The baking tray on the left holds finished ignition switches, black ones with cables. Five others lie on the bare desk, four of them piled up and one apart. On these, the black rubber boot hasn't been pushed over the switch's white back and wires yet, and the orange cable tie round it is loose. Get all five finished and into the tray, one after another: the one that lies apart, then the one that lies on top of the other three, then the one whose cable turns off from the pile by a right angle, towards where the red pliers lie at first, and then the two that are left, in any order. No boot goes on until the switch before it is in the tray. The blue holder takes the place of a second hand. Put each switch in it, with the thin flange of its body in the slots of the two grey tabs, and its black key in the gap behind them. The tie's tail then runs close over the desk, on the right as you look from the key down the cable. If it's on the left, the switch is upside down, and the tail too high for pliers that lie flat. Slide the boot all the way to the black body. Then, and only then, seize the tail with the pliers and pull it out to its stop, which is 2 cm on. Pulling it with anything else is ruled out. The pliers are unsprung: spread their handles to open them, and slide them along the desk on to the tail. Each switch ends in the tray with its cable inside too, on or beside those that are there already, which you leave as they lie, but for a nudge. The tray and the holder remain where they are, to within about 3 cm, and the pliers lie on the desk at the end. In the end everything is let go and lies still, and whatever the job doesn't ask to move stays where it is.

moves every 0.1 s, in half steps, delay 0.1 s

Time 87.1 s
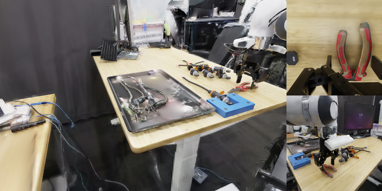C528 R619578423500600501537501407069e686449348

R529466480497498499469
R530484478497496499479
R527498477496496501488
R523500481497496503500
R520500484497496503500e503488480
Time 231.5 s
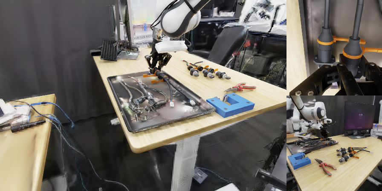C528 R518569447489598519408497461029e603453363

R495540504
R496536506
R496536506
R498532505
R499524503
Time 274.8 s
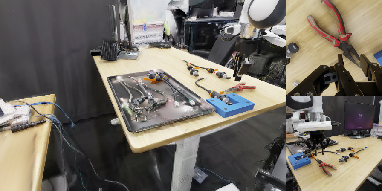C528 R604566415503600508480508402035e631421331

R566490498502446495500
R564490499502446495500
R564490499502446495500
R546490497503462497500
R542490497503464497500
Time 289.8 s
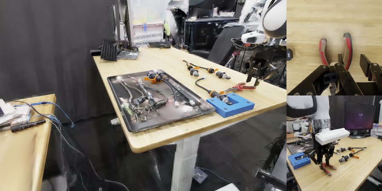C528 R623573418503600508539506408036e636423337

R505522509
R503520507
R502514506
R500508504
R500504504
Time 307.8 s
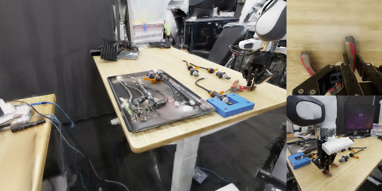C528 R624580418500600499538499408019e637428345

R498500494500510500490
R496500489500522500490
R494500485500532500490
R495500481500538500490
R495500481501530497490
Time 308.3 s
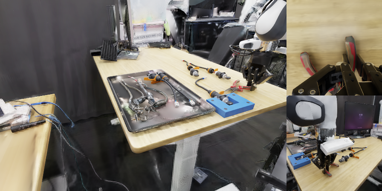C528 R624580418499600499531499405018e637427345

R495498482501520497490
R492498479501512497490
R488498479501508497490
R483498477501508497490
R480498476501506497490
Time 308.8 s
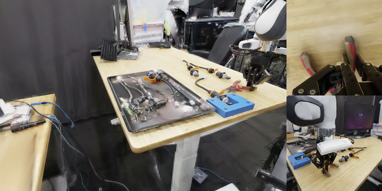C528 R622580417499600499523499403018e637427345

R483498477501506497490
R483498477
R483498477
R483498479
R486498480
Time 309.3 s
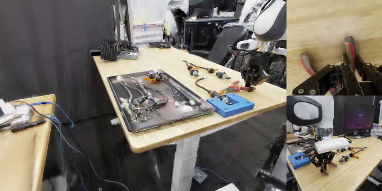C528 R620580416499600498522499402018e636427344

R491498482
R494498483
R494498485
R494498485
R495498487
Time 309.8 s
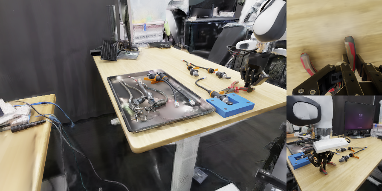C528 R619580415499600498521499402018e635427344

R499498492
R503498497
R505498502
R507498506
R507498506
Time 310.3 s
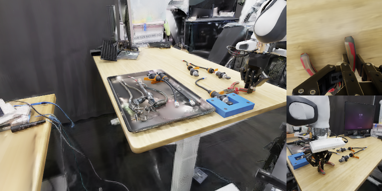C528 R618580413500600499520499402018e635426343

R507498506
R507498506
R504498505
R500498504
R498498505
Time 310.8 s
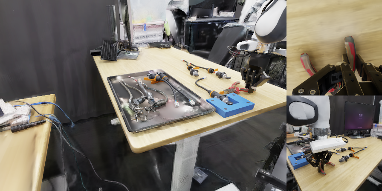C528 R619580413500600499520499402018e635426343

R498498505
R498498505
R498498505
R498498505
R498498505
R498498505
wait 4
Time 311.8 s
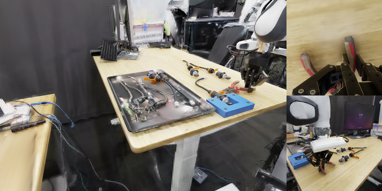C528 R618580414500600500520500402018e635426343

hold
R499502498500500500516
R499502498500500500516
R499502498500500500516
R501502497500500500508
hold
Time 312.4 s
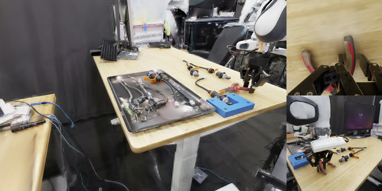C528 R618580414500600500520500402034e635426342

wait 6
R500474500
R500446500
R488440507
R476442509
R466458511496490501540
R462474512496482501540
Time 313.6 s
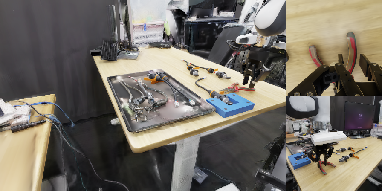C528 R617574415501600501521501402036e634424338

R461486515494472502540
R463492514494466502540
R466498517494464502533
R466506517494464502524
R475522514494474502515
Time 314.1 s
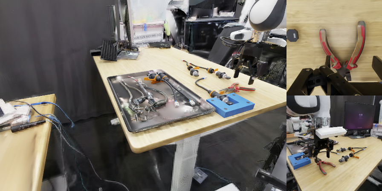C528 R611571418500600502536502407078e633424338

R483534511494484500506
R490532508494490500500
R493532509496494501500
R494530511
R494530513
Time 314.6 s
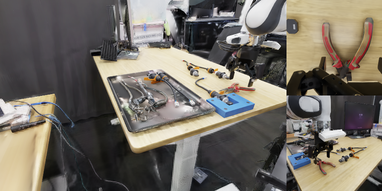C528 R609575417501600500543499410089e633426341

R495524515
R495522515
R495522515
R495524515
R494526513
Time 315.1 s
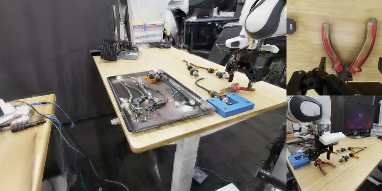C528 R609578418500600499544499410089e633427344

R494522513
R494516513
R494510513
R494508513
R494506511
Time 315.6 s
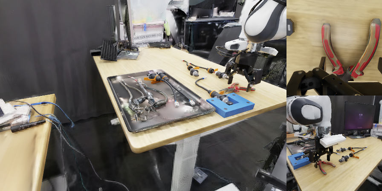C528 R609580418500600499545499411089e633428346

R497506508
R497504503
R501502502
hold
hold
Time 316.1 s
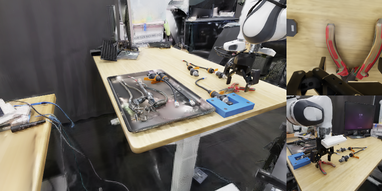C528 R608581419500600499544500410089e633429348

hold
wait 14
R499498498500500500460
R499498498500500500460
R501498497500500500460
R499498498500500500460
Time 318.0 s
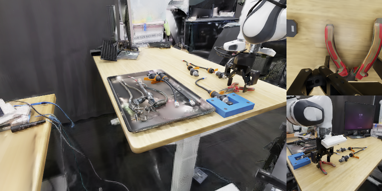C528 R608581419500600500544500410071e633429348

R501498497500500500460
R501498497500500500460
R500500496500500500460
R500500496500500500460
R500500496500500500460
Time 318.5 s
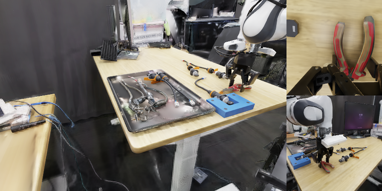C528 R608581420500600500544500410054e633429348

R500500496
hold
hold
hold
R509500501
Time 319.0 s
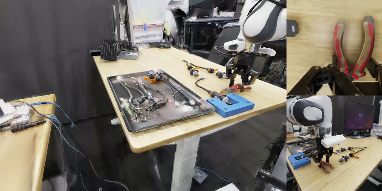C528 R608581419500600500544500410054e633429348

R519500505
R529500508
R537500514
R540500515
R541500518
R544500520
R546500521
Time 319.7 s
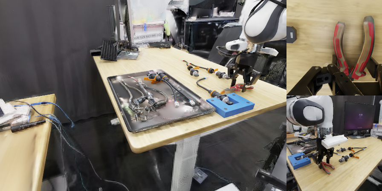C528 R611581420500600500543500410054e634429348

R545500521
R545500521
R540500521500494500490
R536500521500494500490
R531500518498494501490
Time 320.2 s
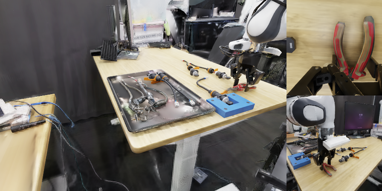C528 R614581421500600500542500409054e635429348

R528500517498494501490
R528500517498494501490
R528500517
R528500517
R528500517
R528500517
R523500515
R518500513
R514500510
R509500507
R509500507
R509500507
R509500507497496499524
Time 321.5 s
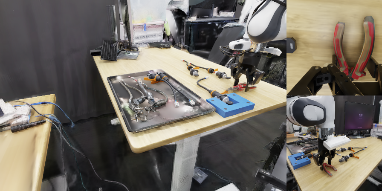C528 R614581421500600500543500410054e636429348

R509500507497496499524
R509500507497496499524
R507500506497498499517
R502500506500498500508
R498500505
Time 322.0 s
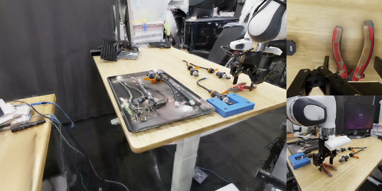C528 R616581421500600500545500411078e636429348

R496502501
R496502501
R496504500
R496504500
R496504500
R496504500
R496486500
R493470498
R492454497
R492440495
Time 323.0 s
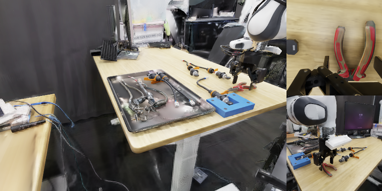C528 R616580422500600500545500411078e636429347

R495430493
R496428491
R487444482497486503474
R473464474495468504474
R462480467494456507477
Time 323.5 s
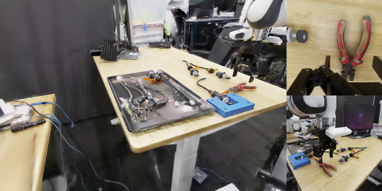C528 R613570422500600499549499413070e635425341

R459490464494450507487
R459492464494448507500
R459492464494448507500
R459492466494446507500
R459490466494446507500
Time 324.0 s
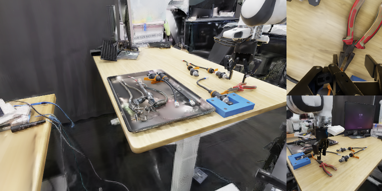C528 R604569417498600495575498434051e633424339

R460490468494446507500
R460490468494446507500
R459488471494448507500
R457488471491448505500
R456488474491446504500
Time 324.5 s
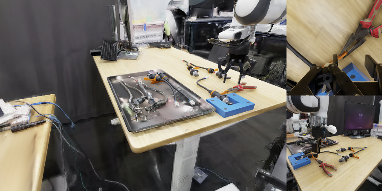C528 R595569411498599490594498465051e632424339

R456490474491446504500
R455494477492446501500
R455496477492446501500
R453500477492444501500
R451502478490444502500
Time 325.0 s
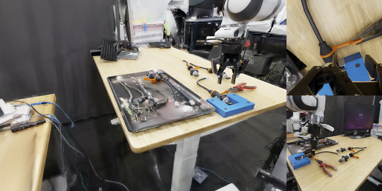C528 R587567406501599485600498499051e630424339

R452502480490444502500
R452502480489444500500
R462514485492456501500
R472526487494468500500e513522544
R484536491496480501500e521524550
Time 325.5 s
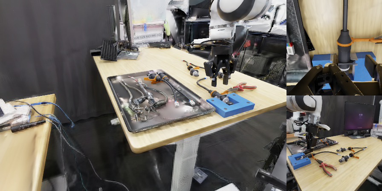C528 R579567402507598482595499532051e629426341

R493542494496490501500
R497542499
R496538501
R490532502e529524542
R491524504501506504500e533520535
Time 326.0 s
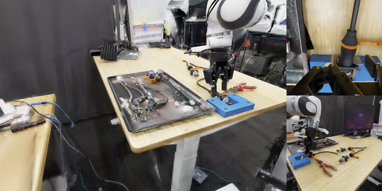C528 R579574399510597480592499540051e631429347

R489522504501506504500
R489522504502506506500
R488522502502506506500
R487522499502504506500e529520532
R489518500503504503500e527518526
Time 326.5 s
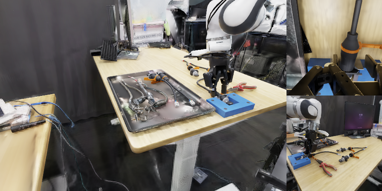C528 R580577399510597479592499539051e634432352

R489514500501506504500
R489510500501506504500
R488506502501506504500
R488502502501504504500
R488502502
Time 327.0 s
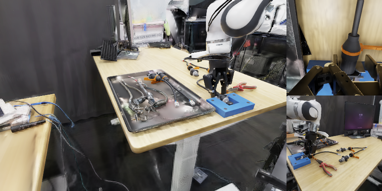C528 R580579399510597479592499539051e637433354

R490502502
R494504502
R496504501
hold
hold
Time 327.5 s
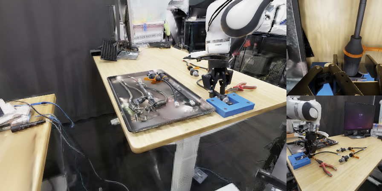C528 R578579399508598480593500537051e637434355

hold
hold
hold
R502498499502500499460
R502498499502500499460
R502498499502500499460
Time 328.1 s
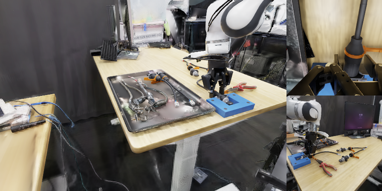C528 R578579400508598480593500537043e638434355

R502498499500500500461
R502498499500500500471
R502498499500500500471
R502498499500500500471
R502498499
R502498499
R502498499
R502498499
R503476497
R503452497
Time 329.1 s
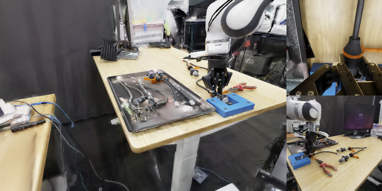C528 R578579400508598480593500537029e638433354

R503410497
R503376497e502444411
R499352503e496440399
R498346507500498494490
R503388507498514494490
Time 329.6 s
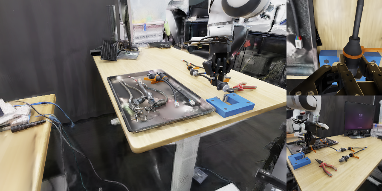C528 R576562400505598480594502535029e639428345

R499428509498530494490
R498460507497542497490e502492484
R494476507495550498490e511500500
R488482509494554500490
R482484509494556502490
